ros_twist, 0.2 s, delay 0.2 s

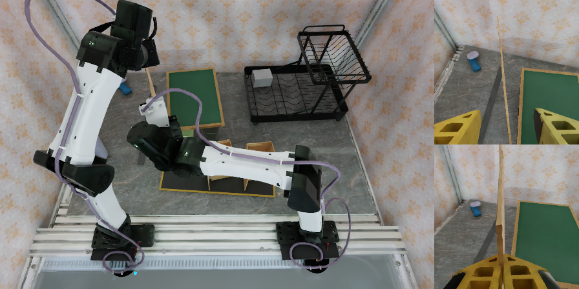R 280 156 306, 92 26 -28, 28 -96 2, 2. L 424 200 398, 77 16 -61, 22 -98 2, 46. Camera -131 -2 854, 49 -1 -87, -2 -100 0

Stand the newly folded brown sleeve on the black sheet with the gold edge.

right_twist: {linear: {x: -0.001, y: 0.002, z: -0.001}, angular: {x: 0.00, y: 0.01, z: 0.01}}
right_gripper: {position: 0.000}
left_twist: {linear: {x: -0.002, y: 0.000, z: -0.040}, angular: {x: 0.00, y: 0.03, z: 0.08}}
left_gripper: {position: 0.047}
